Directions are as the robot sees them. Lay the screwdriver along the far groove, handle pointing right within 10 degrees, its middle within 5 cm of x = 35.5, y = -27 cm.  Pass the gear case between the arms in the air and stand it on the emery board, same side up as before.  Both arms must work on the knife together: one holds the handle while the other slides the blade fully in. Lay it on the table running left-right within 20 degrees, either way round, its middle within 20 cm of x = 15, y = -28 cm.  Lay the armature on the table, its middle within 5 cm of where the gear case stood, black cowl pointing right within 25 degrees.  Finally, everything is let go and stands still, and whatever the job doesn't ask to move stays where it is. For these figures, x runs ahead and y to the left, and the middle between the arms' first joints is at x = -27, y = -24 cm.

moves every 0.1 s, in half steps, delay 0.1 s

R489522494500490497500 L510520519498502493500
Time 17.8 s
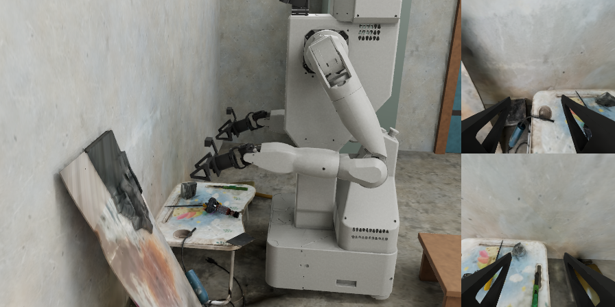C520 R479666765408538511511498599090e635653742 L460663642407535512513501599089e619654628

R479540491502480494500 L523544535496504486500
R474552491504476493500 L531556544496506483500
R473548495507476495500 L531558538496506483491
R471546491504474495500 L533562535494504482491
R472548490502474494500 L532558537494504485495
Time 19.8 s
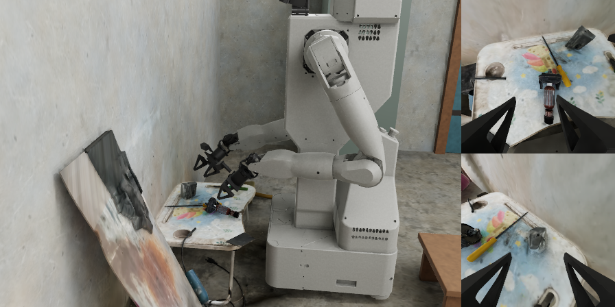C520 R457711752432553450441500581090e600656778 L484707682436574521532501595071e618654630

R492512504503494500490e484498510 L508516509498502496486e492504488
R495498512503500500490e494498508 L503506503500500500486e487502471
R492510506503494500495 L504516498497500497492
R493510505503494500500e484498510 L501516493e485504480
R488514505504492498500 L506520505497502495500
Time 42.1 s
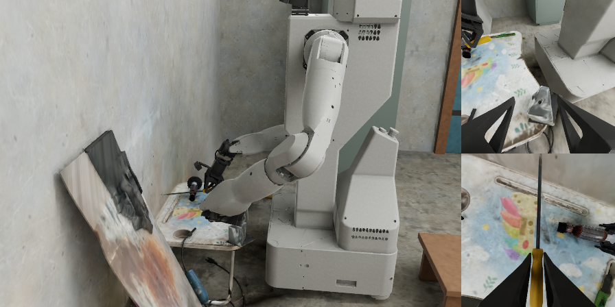C520 R467718717454588488474499596021e589659769 L499710645536554576591499458074e550617552

R468494554508452506490e418436658 L486486564497484500488
R459494562509452508490e407426649 L484492572499484502492
R452494564509450508490e403422635 L486492577499484502500e508532522
R446494562509450508490e401420616 L486492577497484503487e509534523
R441492558509452508490e402422596 L489494576499482502487
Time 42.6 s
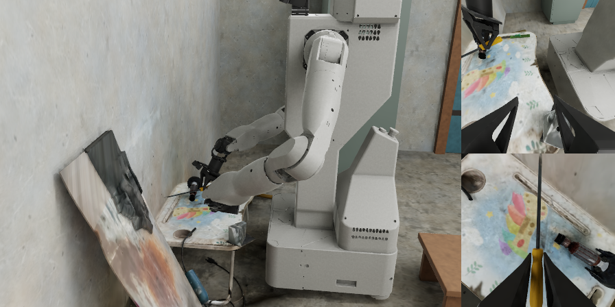C520 R462717721457586474444496582021e574648792 L493707661522558579596500473057e550621555

R436490548509450508490e402426574 L494496576498484499493
R433490543509450508490e403430557 L491494573497484500500
R428490536509450508490e403434542 L487492575499484502500
R423490530509450508490e403440526 L487492575499484502500
R420496522506450508490e403450508 L487494575497484500481
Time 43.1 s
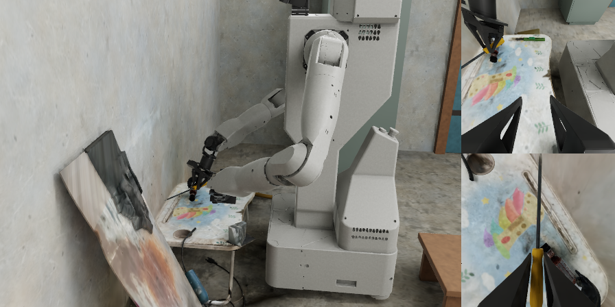C520 R453718725464586464420491559021e557637803 L490707679510560579599499488049e550628561

R416502516506450508490e407460490 L487492575499484502481
R437500513506468505490e435474488 L492492550500490503489
R442502501505476507490 L498494522
R453506482501474506490
R468520479502474501490 L496502492
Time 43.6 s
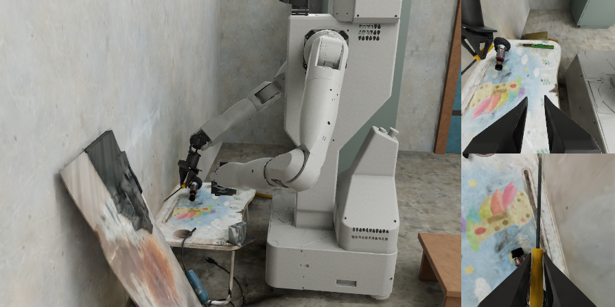C520 R439720729472586458407485532021e543630802 L489705690505560580600500494029e550633567

R469518487502482501490 L497502495
R474512491502486501490
R474506497500490503490
R481504492499490502490
R485508493500490500490
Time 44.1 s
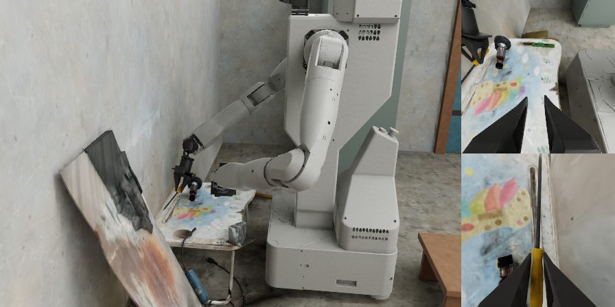C520 R434724727476586456403484520021e535630795 L489706689504561579600500495029e550633566

R487510494502492501490
R486506491502492501490
R488506493500492500490
R489502494
R494498495
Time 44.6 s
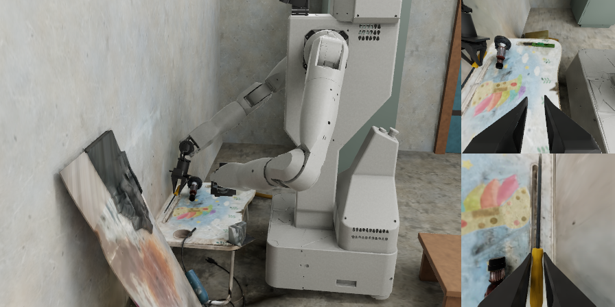C520 R432726727479587455402483514021e532629792 L489706689504561579600500495029e550633566

R500500497
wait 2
R503518497
R505534497
R504536498
R507532495
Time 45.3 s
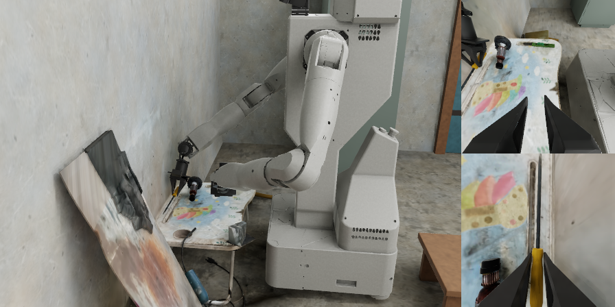C520 R431729727479587455402484513021e531630790 L489706689504561579600500495029e550633566

R504524495
R500516497
R500508500499500502517
R497504500499500502517
R499502502502500501515
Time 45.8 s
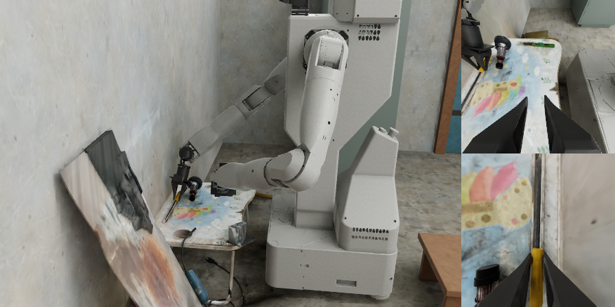C520 R432733726480587454402484513035e531632787 L489706689504561579600500495029e550633566

hold
hold
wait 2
R503458503500502500500
R507416504499504502500
R519410508495510503500
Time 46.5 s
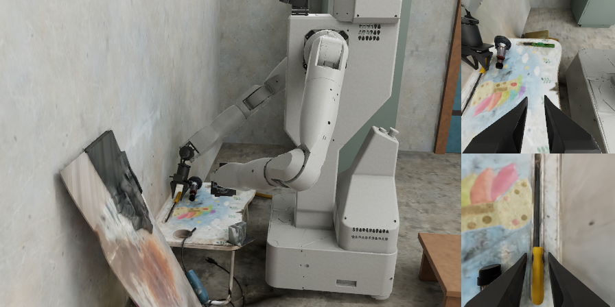C520 R434727723479587455402483513036e533631791 L489706689504561579600500495029e550633566

R526430532495520503500
R550468539495528503500
R579498537493532499500
R597516531491532498500e609528547
R596516528490534499500e611528538
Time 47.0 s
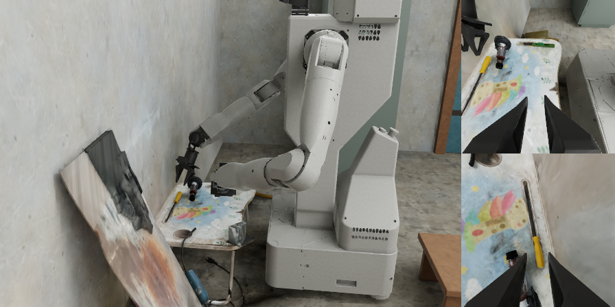C520 R442715731465583456409481537036e547630806 L489706689504561579600500495029e550633566

R566512521494524501500e580520525
R574512520492526501500e582514524
R569508523490530502500
R556506520494522501500
R542516512498508496500
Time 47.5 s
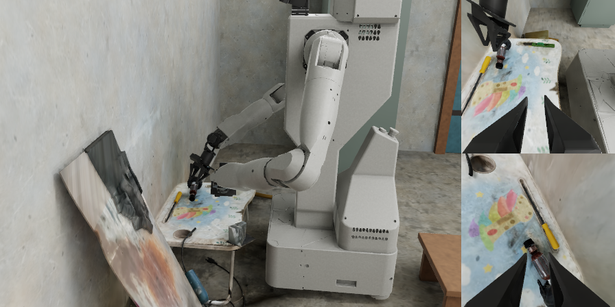C520 R455715736451578461421480558036e565634811 L489706689504561579600500495029e550633566

R542510512496514499500
R528496510496516502500
R549500510493520502500
R548512508494514498500
R535516511498508499500
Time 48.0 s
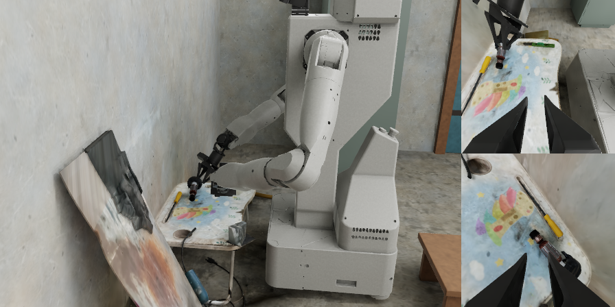C520 R462715738445576466431481570036e575634813 L489706689504561579600500495029e550633566

R541508510496514499509
R528498513496516502509
R551502514494520501505
R549510507494514498500
R535512508497508497500e538506498
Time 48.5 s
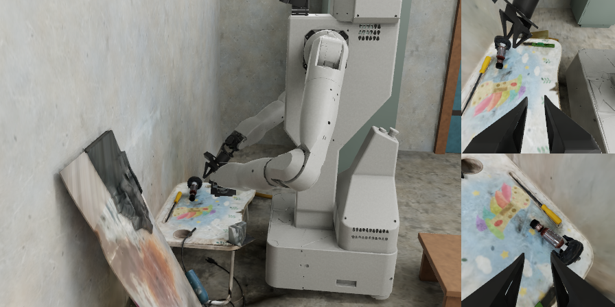C520 R470716742439574472441482579044e585635814 L489706689504561579600500495029e550633566

R539506509494514501500e548506496
R528498513495516503500
R555506506492518501500
R551512501494512498500
R533508504498508499500
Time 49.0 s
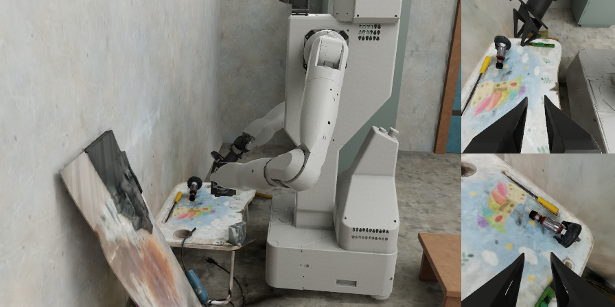C520 R477716745435572477452485587044e595635814 L489706689504561579600500495029e550633566

R535502511496516502500
R525494513495516503500
R554504514493522502500
R550512505494514498500
R561510514493522499500
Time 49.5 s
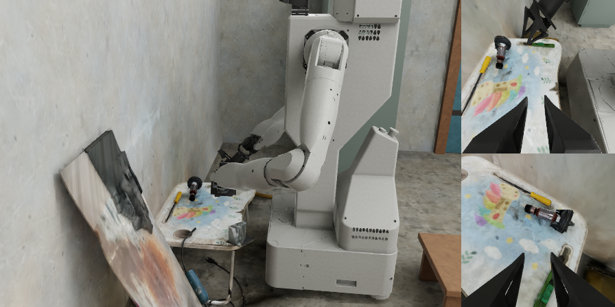C520 R484716749430570485466486593044e604635813 L489706689504561579600500495029e550633566

R567502519490530502500
R548498517495524503500
R566516508491520498500e561496483
R571514515489528501500e572496476
R551506519492526504500
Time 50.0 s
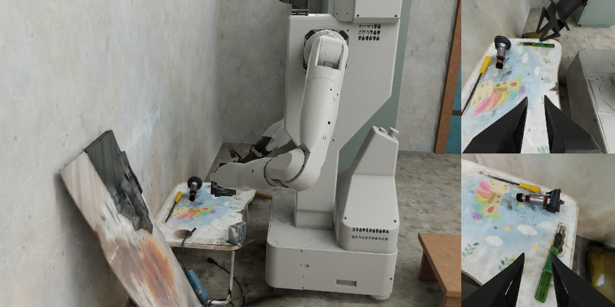C520 R494715756425566498488490599044e617633811 L489706689504561579600500495029e550633566

R564522504490522499500
R561524504489524501500
R549518513493524502500
R540522508494518501510
R532522506494514501510
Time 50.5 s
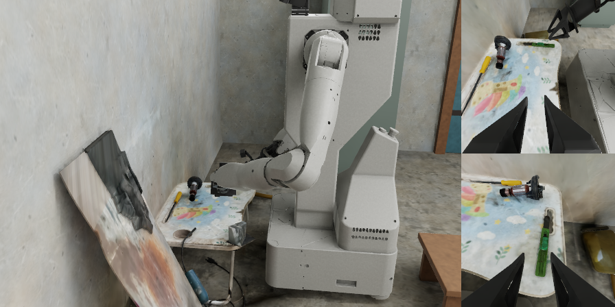C520 R507720757424565507506497600048e627633807 L489706689504561579600500495029e550633566

R523518506496512502506
R519518508497510500500
R516514506497510500500
R516514503497508500500
R516512503497508500500
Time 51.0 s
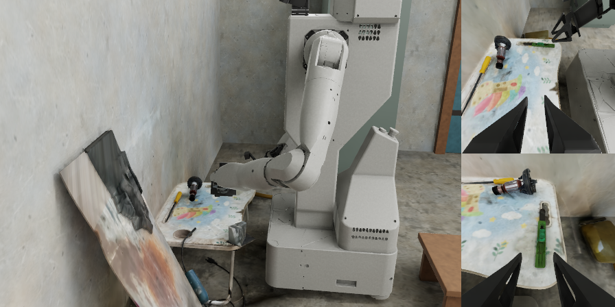C520 R511722759424564512515500599054e631634804 L489706689504561579600500495029e550633566

R516514506498508499500e519504480
R516512506498506499500e519506480
R511510499
R509506495
R504502498
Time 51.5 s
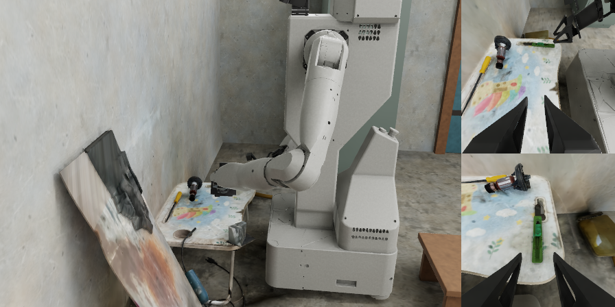C520 R513725760425564515519500598054e634635801 L489706689504561579600500495029e550633566

hold
hold
R494522501
R485542503
R483546504
R480530502
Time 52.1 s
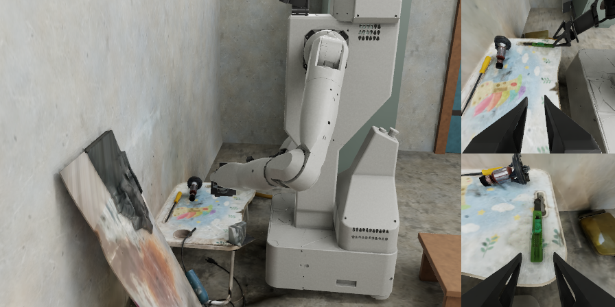C520 R513732761426565515519500598054e633637799 L489706689504561579600500495029e550633566

R489520501
R494514498
R498512499
R500512500
R500510500500500500460
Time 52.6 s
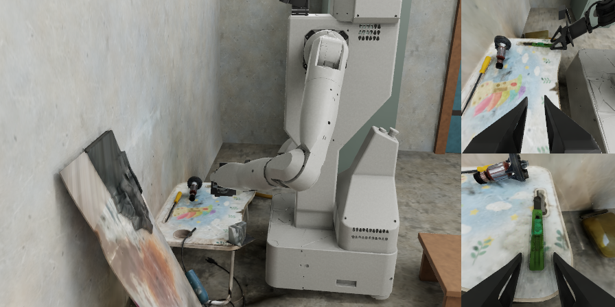C520 R510734761424563515519500598054e631639797 L489706689504561579600500495029e550633566

R500508500500500500460
R503508505501502498460
R505508509503502497476
R506508508503502497477
R505508509503502497477
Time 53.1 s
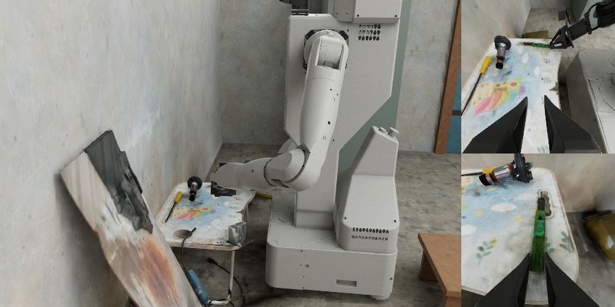C520 R510734759423563513518502598024e630639797 L489706689504561579600500495029e550633566

R502486504503494497490
R497464500501484498490
R489464488498472499490
R483470483499464502490
R479482478497460503490
R472480477498458506490e475482536
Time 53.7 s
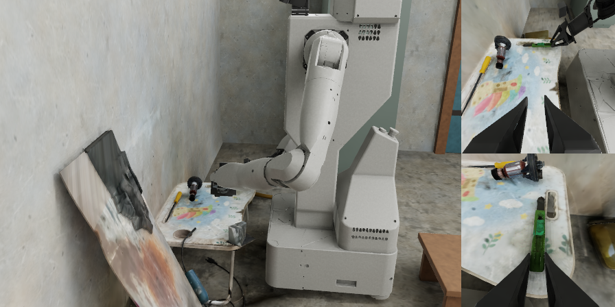C520 R510731757425566497497501600024e627634805 L489706689504561579600500495029e550633566

R470482483499458504490e470486533
R473486483500460503490
R476490482500460503490
R476488482499460504490
R474486481499460504490
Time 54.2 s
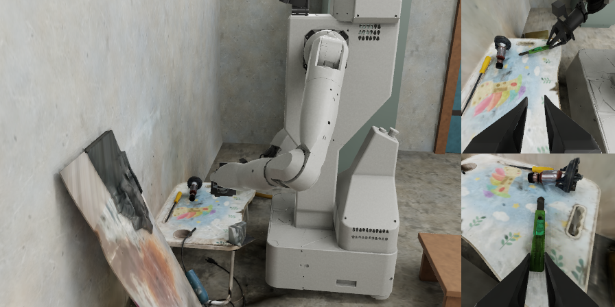C520 R505730752430565470462502593024e619631813 L489706689504561579600500495029e550633566

R473486483500460503490
R473484483500460503490
R471484481499458504490
R473486483499458504490
R474486481499460504490
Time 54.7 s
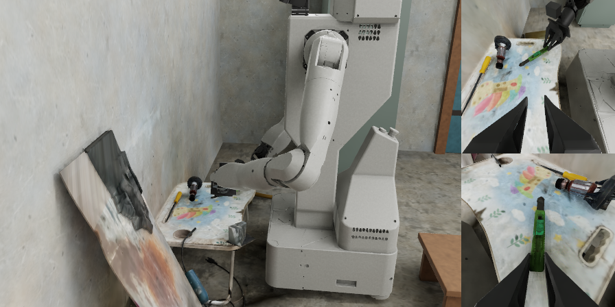C520 R502730748445565448432501573024e609630817 L489706689504561579600500495029e550633567

R473484480497460503490
R474486478497460503490
R473488483499464504490 L501516524501504498500
R476488482499466504490 L502534548501508498500
R481488482497474503490 L504532555503508500500
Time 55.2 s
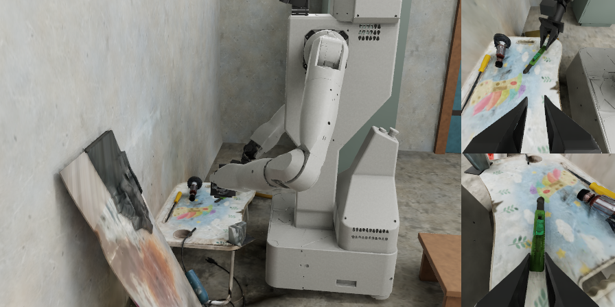C520 R498729746464565434413501549024e598630819 L489711690506562578600499493029e550635569

R484488476496474502490 L503524568506508499487
R485490474496468502490 L497528566506510499487
R487492479499472502490 L492530550503508500492
R480496481499478504490e471518481 L496528554504508501500
R486502483497478503490e475520480 L501526558504508501500
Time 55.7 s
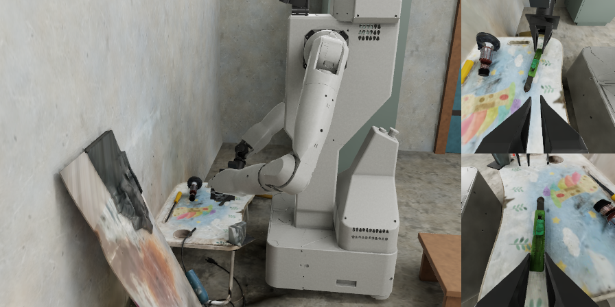C520 R495729744478565428404500529024e590632817 L490718704511559580599500486016e546643582

R495510478497480500490 L499530554503508500500
R498504480497488500490 L499514536
R497500485496494502490 L495510527502504501490
R501502490 L498512524502504501491
R502504491 L496514523
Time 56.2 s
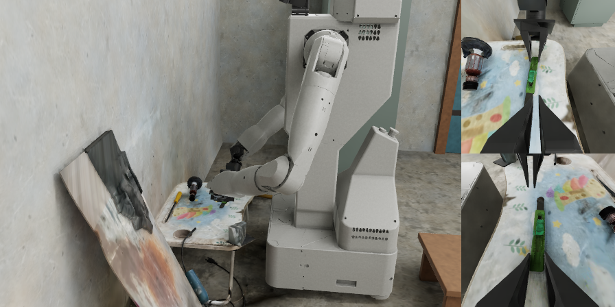C520 R494733742483565426403500523024e587635814 L489724712514558580598500483002e543647590

R502500488 L501510524501504498500
R502500488 L502506523
R503500490 L499504520e501510521
R505502491 L499506517502504501500
R506502489 L500506516
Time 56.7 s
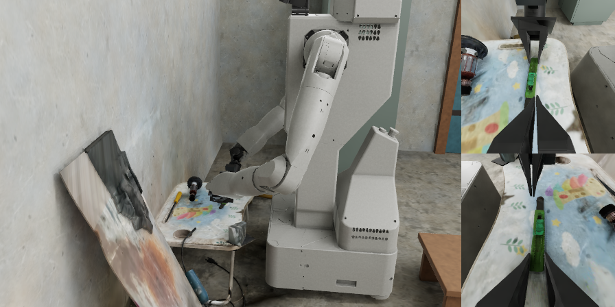C520 R493734742482564425403500523024e586636813 L489725717516557580598500481002e542649595

R506502489 L501506514
R506502489 L505504509
R506502489 L502500507
R506500489
R506502489
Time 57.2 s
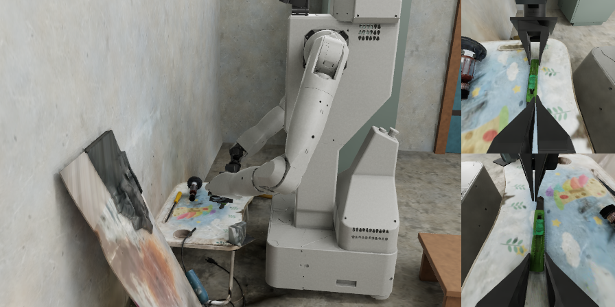C520 R493734742483563425402500522024e586636813 L489727718516557580598500480002e542650597

R506500489
R505500491
R505500491
R505500491
R504500493
R504500493
R504500493
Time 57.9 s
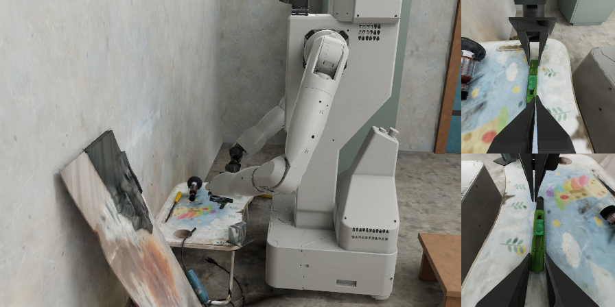C520 R493734742484564425402500521024e586636813 L490727718517557580598500480002e542650598

R504500495
R503500497
R503500497
R503500497
hold
R501506498 L492518516500506500500
R501512498 L480534533500512500500
R503510500 L484528541500506500500
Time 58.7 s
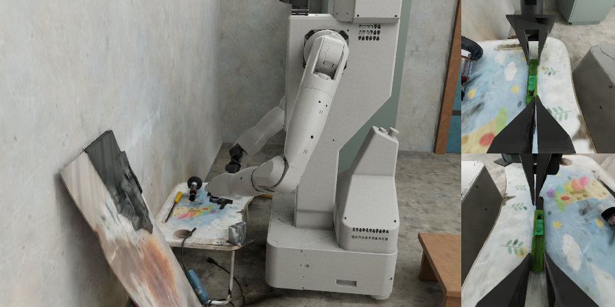C520 R493733741484563424402500520024e586636813 L489732719521558579597499475002e541650601

R502508501 L493506543
R503510503 L511502543
R503510503 L518506544
R503508503 L517506542
R503508503 L514502540
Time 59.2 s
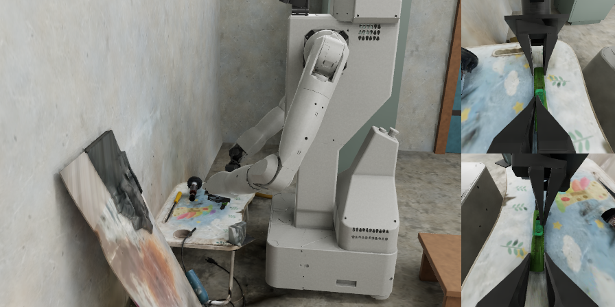C520 R493733741484563424402500520024e585637812 L488731730521557580597500475003e538652610

R503510503 L513502534
R502510501 L509502518
R502508501 L510504513
R503510503 L511504515
R503510503 L513504516
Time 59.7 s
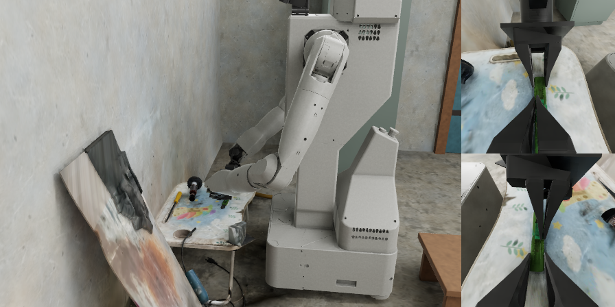C520 R493733741484563424402500520024e585637812 L489731736520557580597501475003e538653614

R503508503 L512504517
R503508503 L510502516
R503510503 L510502516
R503510503 L511502512
R502508501 L509502508
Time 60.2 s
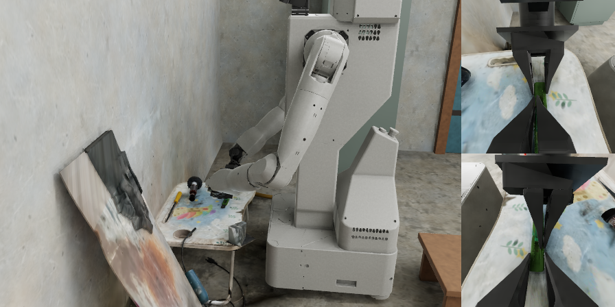C520 R493733741484563424402500520024e585637812 L490731739520557580597501476003e538654616

R503508503 L507502504
R503510503 L507502501
R503510503 L507502501
R503510503 L507502501
R503508503 L506502502
R503508503 L504500501
R502508501 L504500501
R502510501 L504502501
R503510503
R503508503
R502508501
R503510503
R503510503 L505492491
R503510503 L506484484500496500500
R502508501 L498486462
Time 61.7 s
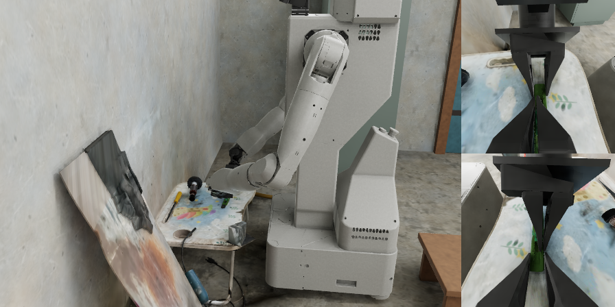C520 R493733741484562423402500520024e585637812 L492729740520557580597501475003e538653615

R502508504 L485496443
R502510504 L472504440
R503510503 L467500449
R502508504 L474496463
R502510504 L479496469
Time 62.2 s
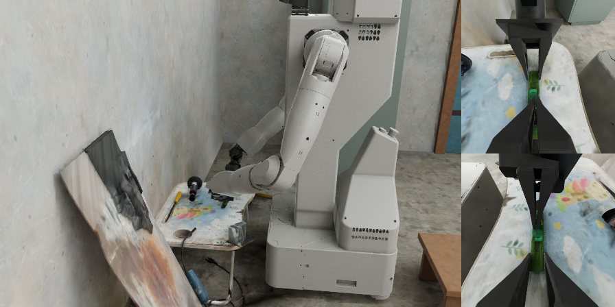C520 R493733741484562423402500520024e585637812 L491730729520558579597499476003e540652607

R502508504 L481496473
R502508504 L479496478
R502510504 L480496483
R502510504 L482502490
R502508504 L485508496
